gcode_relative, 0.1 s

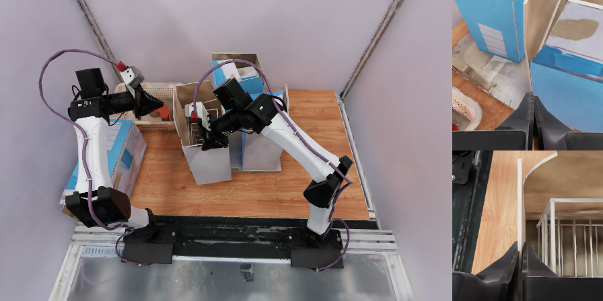R 205 91 327, -14 80 -59, 99 17 -1, 3. L 339 241 372, 52 -81 -26, -84 -54 -1, 0. Camera -175 -3 952, 51 3 -86, 3 -100 -2

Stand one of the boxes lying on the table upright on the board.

T1 G91 G1 X7.1 Y-0.9 Z-2.9 A0.1 B0.0 C0.3 S0.0
